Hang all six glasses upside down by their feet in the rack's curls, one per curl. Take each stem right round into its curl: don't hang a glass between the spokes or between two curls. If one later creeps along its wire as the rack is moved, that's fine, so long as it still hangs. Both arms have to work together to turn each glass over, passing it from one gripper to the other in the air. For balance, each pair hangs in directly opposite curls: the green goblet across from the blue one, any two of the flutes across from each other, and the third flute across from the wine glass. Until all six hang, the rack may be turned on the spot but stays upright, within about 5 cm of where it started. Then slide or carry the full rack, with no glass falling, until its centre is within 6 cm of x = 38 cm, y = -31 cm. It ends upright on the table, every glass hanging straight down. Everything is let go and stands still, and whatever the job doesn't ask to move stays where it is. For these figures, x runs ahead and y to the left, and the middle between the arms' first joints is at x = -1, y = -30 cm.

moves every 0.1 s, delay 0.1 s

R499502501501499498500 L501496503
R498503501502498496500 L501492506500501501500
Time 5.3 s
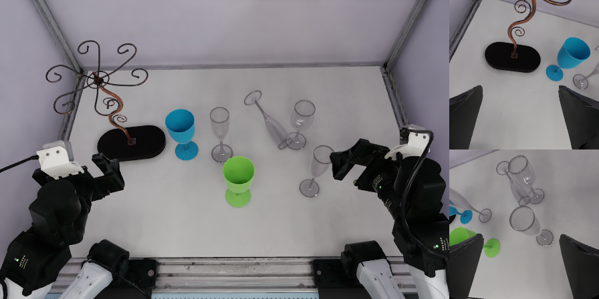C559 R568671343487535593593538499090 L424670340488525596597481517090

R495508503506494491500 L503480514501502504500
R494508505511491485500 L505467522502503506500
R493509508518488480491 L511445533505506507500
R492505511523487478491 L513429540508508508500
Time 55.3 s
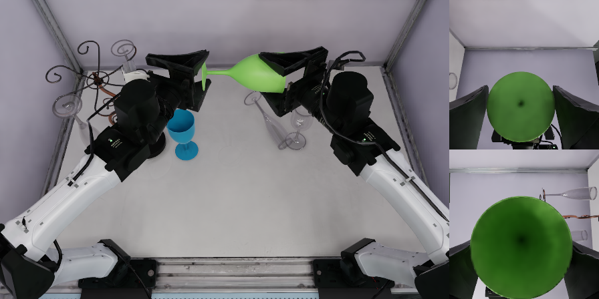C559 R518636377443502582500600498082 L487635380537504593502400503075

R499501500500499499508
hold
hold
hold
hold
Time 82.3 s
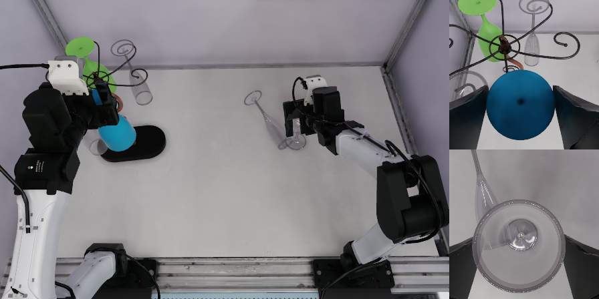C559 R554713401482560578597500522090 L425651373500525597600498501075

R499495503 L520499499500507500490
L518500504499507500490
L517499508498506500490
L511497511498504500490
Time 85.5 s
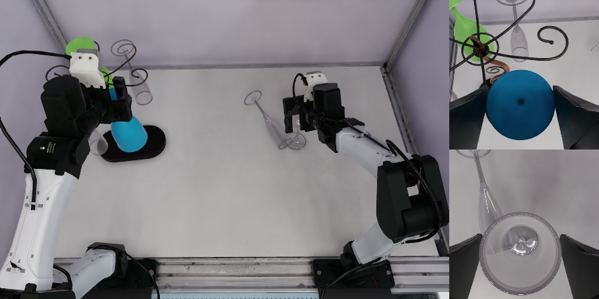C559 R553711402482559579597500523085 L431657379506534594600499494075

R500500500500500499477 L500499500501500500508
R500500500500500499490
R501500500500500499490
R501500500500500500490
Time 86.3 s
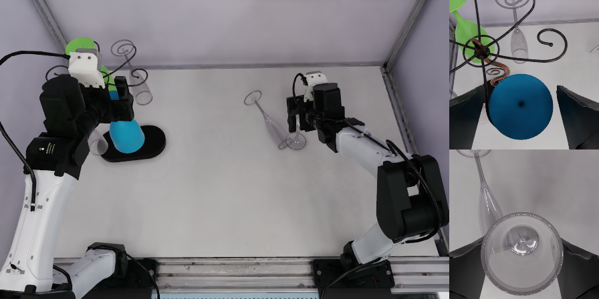C559 R553711402481559579597500523068 L431656378506533594600499494084

L500492498
R505499503 L501479495499500499500
R510497506 L502469492
R517492510 L511469492496500492500
R522488513 L519476493494499486500
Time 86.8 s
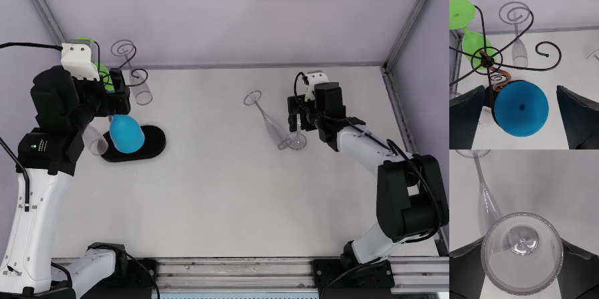C559 R554711403481559578597501522068 L431646378506529596600498494084

R516476510 L534486496490499475506
R507466507502497499490 L544490498488498467506
R495452502501498506490 L553492500487496457505
R487442496500499513490 L556492500487495450500
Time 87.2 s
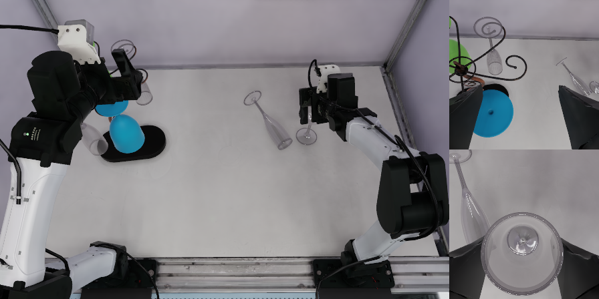C559 R561707406484561577598501519068 L443637378517528594597477489089

R482431489498504528490 L556494501488493445500
R477423482496508541490 L555493504489493442500
R473417477495511551490 L555494507491492441500
R469415475495512557490 L554499509491493441500
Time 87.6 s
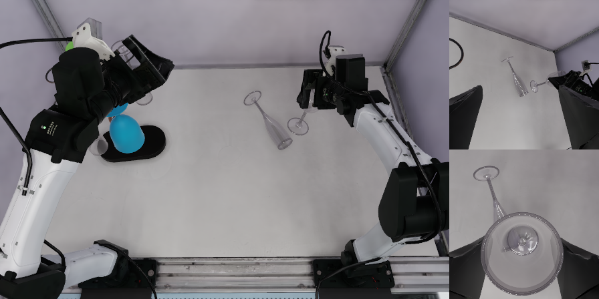C559 R557691405474559576596524514068 L463635377531526591575434494090

R465416474496511560490 L549497509494493444500
R464416474497511562490 L542490509496492446500
R462413474500510563490 L532485509499492453500
R462409474503511563490 L524483509500492459500
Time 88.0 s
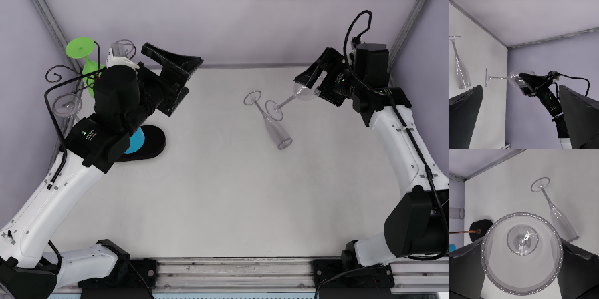C559 R550670399459546579572569497068 L481638377540517590535406502090

R460413472505510559490 L514487509500493470500
R456417469506508555490 L509493509500494478500
R462429472507507545490 L503500509499495487500
R471440477507508536490 L501505508498495492500
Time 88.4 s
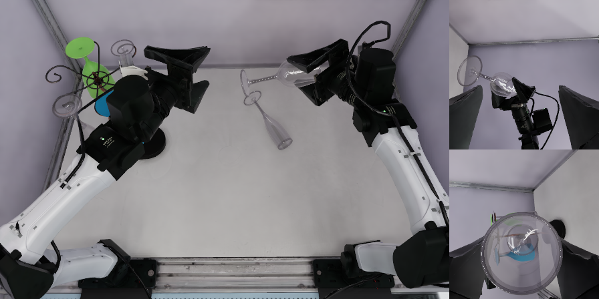C559 R536649390450522584529595492068 L487632378540503591507400500090

R483454485506508526490 L500508507497496496500
R491466491506508519490 L500511506497497498500
R499476496505507513490 L500514506496497500500
R503481498506505509490 L500515506496497501500
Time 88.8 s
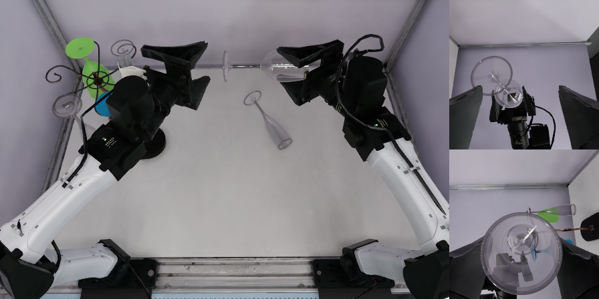C559 R528640386450511586508599492068 L487630379539500592501400499090

R504483497506504506490 L501514505496498501500
R502484496507503505490 L501511503497499501500
R502484496507502505490 L500506501
R501484495507501505490 L500502500
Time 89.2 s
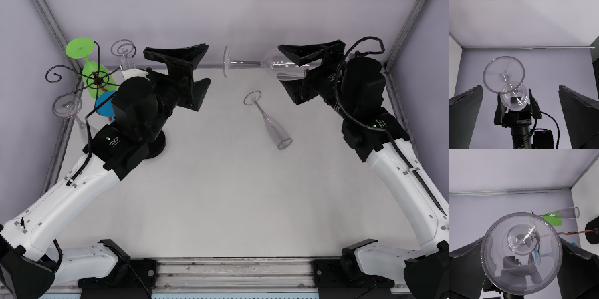C559 R529639386453510588505599491068 L487633380537502593501400502090

R500484495507501504490
R500486496506500503490
R499490498504500502490
R500496501
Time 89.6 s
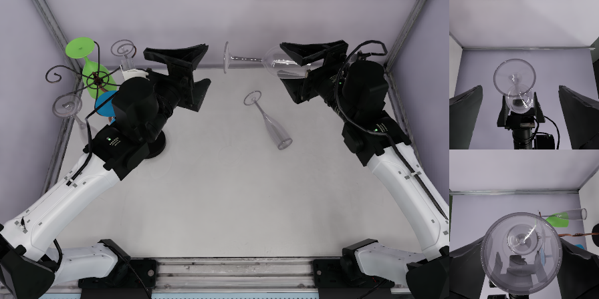C559 R529636385453505588502600495068 L487633380537503593501400502090

hold
R500503502
R500504502
R500504502
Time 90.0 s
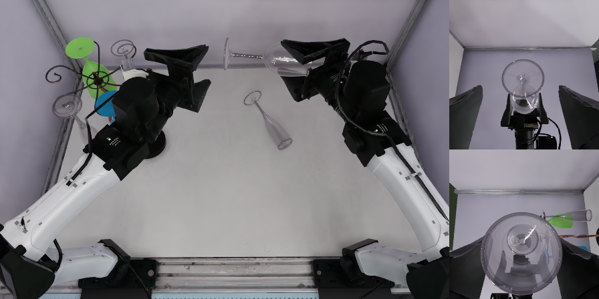C559 R529634385453502588500600498068 L487634380537503593502400503090

R500504502
R500504502
R500504502 L500498499
R500504501 L500498499
R500504501
R500503501 L500498499
R500503501
R500503500
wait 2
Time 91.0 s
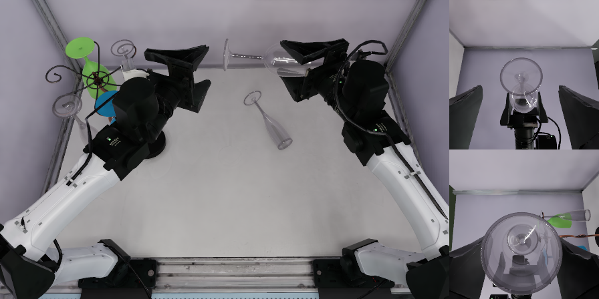C559 R529635385453503588501600497068 L487634380537504593502400503090

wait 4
R495499497501498500490 L499500500
R491499494501497500490 L499502500
R482499488501494500490 L499502500
R473499483501491500490 L499502500
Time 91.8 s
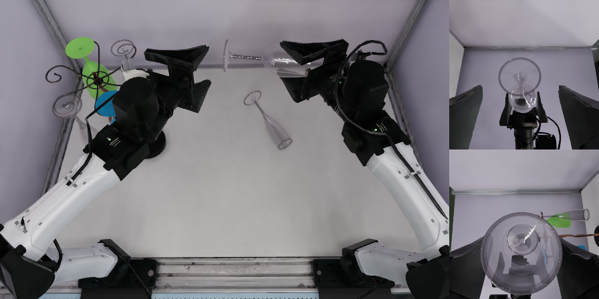C559 R529635385453504588501600496068 L487634380537504593502400503090

R469499480501490500490 L499502500
R470498480501490500490 L499502500
R478498485501493500490 L500502500
R484498488501494500490
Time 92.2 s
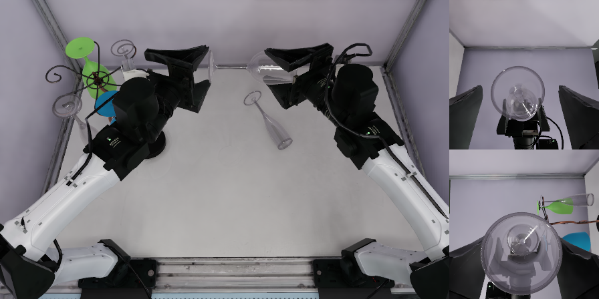C559 R521635380445504584501600497068 L487634380537504593502400503090

R490498493501497500490
R494498495
R495498496
R496499497
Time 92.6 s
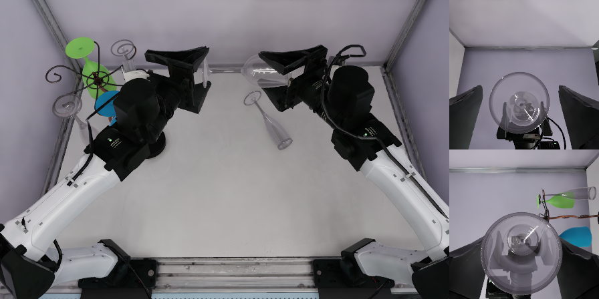C559 R518635378442504582501600497068 L487635380537504593502400503090

R496499497
R496499497
R497499498
hold
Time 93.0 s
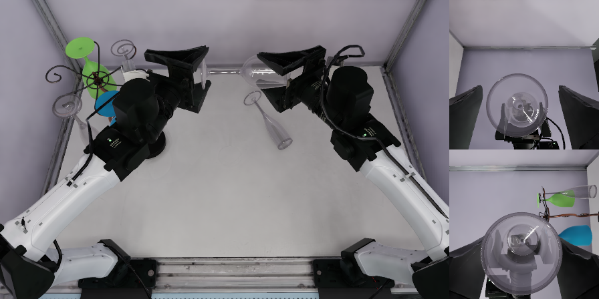C559 R517635377442504581501600497068 L487634380537503593502400503090

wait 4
R501498500
R501498500
R501498500
R501498500
R500497500
R500498500
R501498500
hold
hold
